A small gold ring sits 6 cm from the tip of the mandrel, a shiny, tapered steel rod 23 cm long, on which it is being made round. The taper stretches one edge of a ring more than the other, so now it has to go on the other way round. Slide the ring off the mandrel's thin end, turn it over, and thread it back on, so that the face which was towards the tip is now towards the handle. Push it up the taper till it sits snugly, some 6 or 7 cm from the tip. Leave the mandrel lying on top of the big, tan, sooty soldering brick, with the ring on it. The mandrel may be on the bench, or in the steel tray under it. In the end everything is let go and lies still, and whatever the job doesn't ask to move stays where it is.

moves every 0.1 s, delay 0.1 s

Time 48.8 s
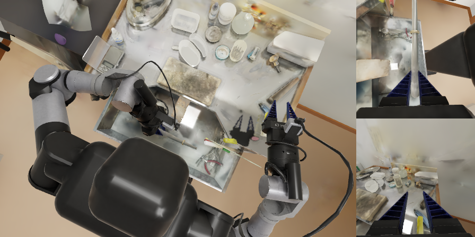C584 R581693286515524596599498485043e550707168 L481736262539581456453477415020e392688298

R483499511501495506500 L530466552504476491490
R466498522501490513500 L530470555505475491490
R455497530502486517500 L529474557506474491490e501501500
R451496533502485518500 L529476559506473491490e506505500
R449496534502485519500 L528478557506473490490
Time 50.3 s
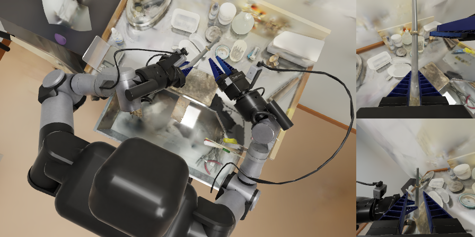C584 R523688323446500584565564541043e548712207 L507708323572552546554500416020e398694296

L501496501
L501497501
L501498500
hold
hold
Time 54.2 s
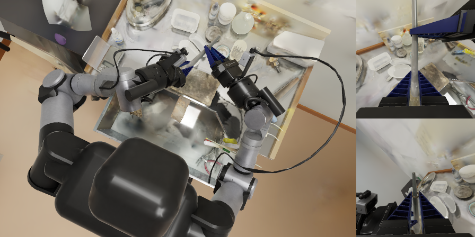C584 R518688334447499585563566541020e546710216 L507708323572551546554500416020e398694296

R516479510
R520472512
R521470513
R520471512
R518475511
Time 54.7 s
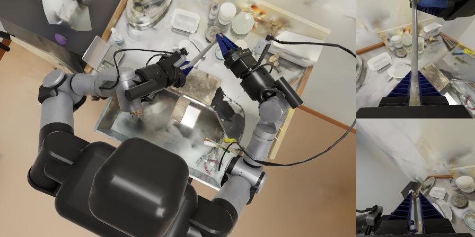C584 R527676339447499585563566541020e552703223 L507708323572551546554500416020e398694296

R512484507494500510490
R506491504487500521490
R503497501480500532490
R501498500475500540490
R500499501474499543490
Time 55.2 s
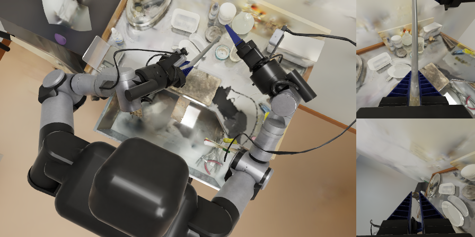C584 R532670341447499585533592521020e554698228 L507708323572552546554500416020e398694296

R500499501474499543490
R500499500473500543490
R500499500473500543490
R500500500474499542490
R501500500474500542490
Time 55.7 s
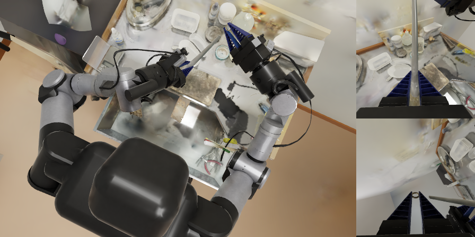C584 R531670341447500585454584471020e552700228 L507708323572552546554500416020e398694296

R501500500473500543490
R499500500474500542490
R498500500474500542490
R498501499474499542490
R498500499474499542490
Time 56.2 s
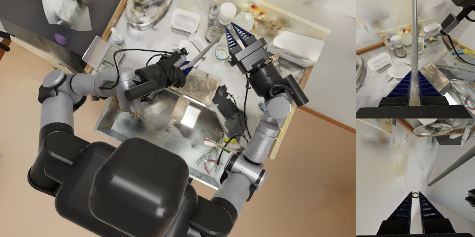C584 R532670342447499585415502447020e551702225 L507708323572552546554500416020e398694296

R498501500474500542490e504502492
R498500500479500533490e505500493
R498501499484499524490
R499500500492499512490
hold
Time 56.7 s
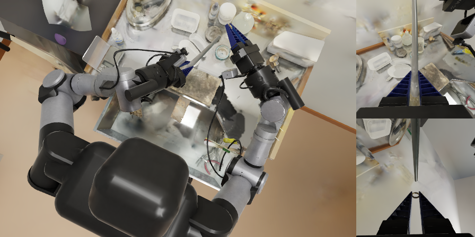C584 R532670341447499585436435459020e552703223 L507708323572552546554500416020e398694296

hold
hold
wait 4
R494507496501501500490
R488514493
R486517492500500499490
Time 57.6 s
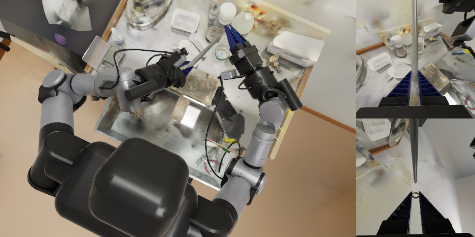C584 R530672341447499585436435459020e551705221 L507708323572552546554500416020e398694296

R489514494
R491511495
R492511495
R490514493
R486520491
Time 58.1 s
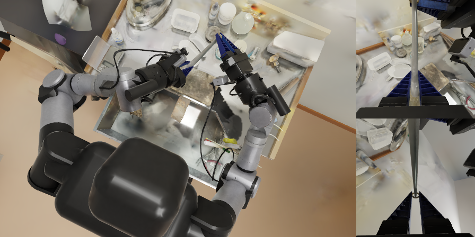C584 R525679338447500585435435459020e547710217 L507708323572552546554500416020e398694296

R484522490
R485521491
R489515493
R493510495
R494507496e503501491
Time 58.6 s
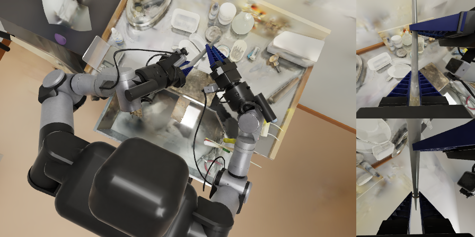C584 R518688334447500585436435459020e542715211 L507708323572552546554500416020e398694296

R494508497e504500491
R495507497
R495505498 L500498501
R496504498 L501497501
R496504498 L501497501
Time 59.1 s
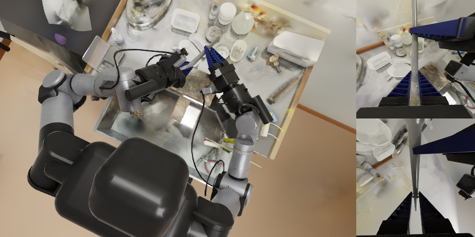C584 R518690333448499585435436459020e543715209 L507708323572552546554500416020e398694296

R496504498 L501498501
R496504498 L500498501
R497503499 L500498501
R497503499
R497503499
R497503499
R497503499
R498503499
R498503499
R498503499
R498503499
R498503499
R498503499500499500518
R498503499500499500518
R499503500499500500515
R503498501 L499506497
R502497501 L499506497
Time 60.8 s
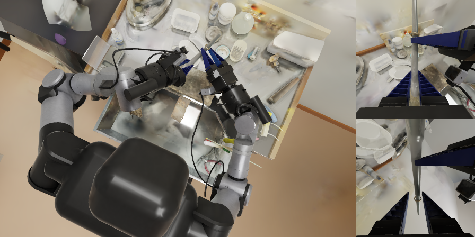C584 R516691332447500585436435459037e543715208 L507706324573550547554500416020e398694296

R501497501 L500504498
R502498501 L500503499
R512499483
R523500466
R533502455 L494510496499508508490
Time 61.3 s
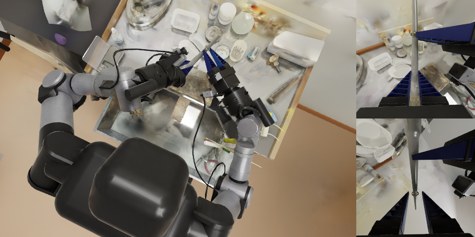C584 R519690328446499584436435459038e544715205 L507707323572551546554500416020e398693297

R536500452 L488519494498515516490
R543498455 L487514501499517520490
R548496460 L490510500499520522490
R551495464 L491510501499521523490
R553496465 L490511502498520523490
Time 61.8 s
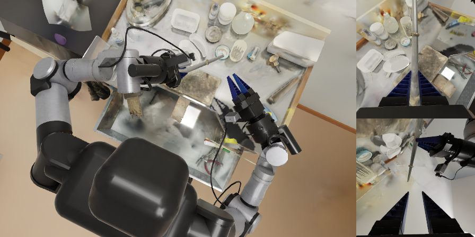C584 R540689305446499584436436458038e549713188 L502716319562576521522509403020e400681303

R544497472 L492512501498520523490
R536498478 L493512500498520523490
R518499489 L494514500497520524490
R507501497 L494515500497521524490
L495522500498514517490
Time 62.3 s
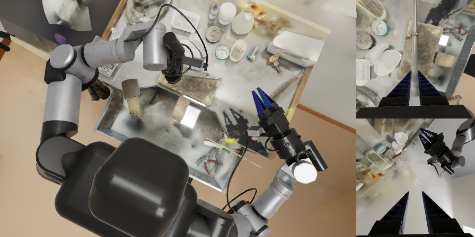C584 R556687294447499585435436459038e554709182 L497723318527596499478505403020e417670308

L495528501499508511490
L495524501499504506490e507498499
L498515501e500496501
L498506503
L498502502
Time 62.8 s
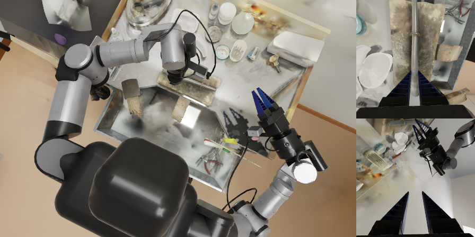C584 R556687294447500585435436459038e554709182 L497733318514599495466500406020e427668307

L498501501
L498501501
L498501501
L498501501
L498501501
L498501501
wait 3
L499500500500500500525
L499500500500500500525
L500500500500500500520
hold
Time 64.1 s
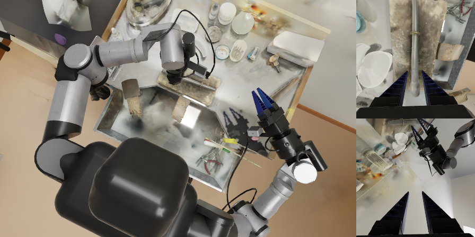C584 R556687294447500585435436459038e554709182 L496734318513599495467500406042e426668308

hold
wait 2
L501483499
L501466500
L502453501
L501451501
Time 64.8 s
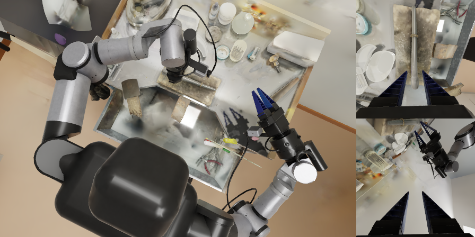C584 R556687294447500585435436459038e554709182 L496725318513599495466499406043e427664308

L501457502e501467501
L501465502e500468500
L499482504
L499495501
L498501500
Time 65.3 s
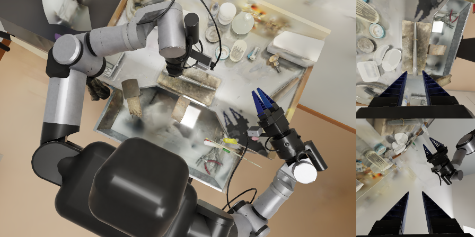C584 R556687294447500585435436459038e554709182 L497709318514599495467500406043e428652308

hold
hold
hold
hold
hold
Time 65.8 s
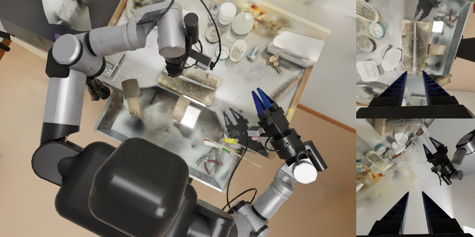C584 R556687294447500585435436459038e554709182 L496709318514599495467500406043e428652308

hold
hold
hold
hold
hold
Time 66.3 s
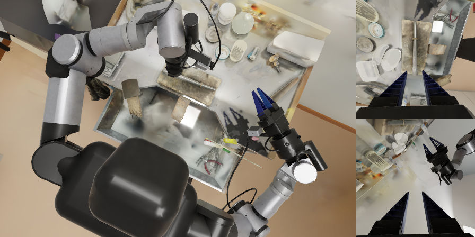C584 R556687294447500585435436459038e554709182 L496709318514599495467500406043e428652308

hold
hold
hold
hold
hold
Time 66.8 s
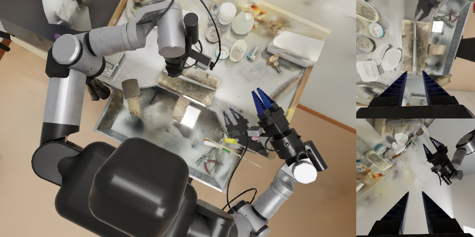C584 R556687294447500585435436459038e554709182 L496709318514599495467500406043e428652308

done
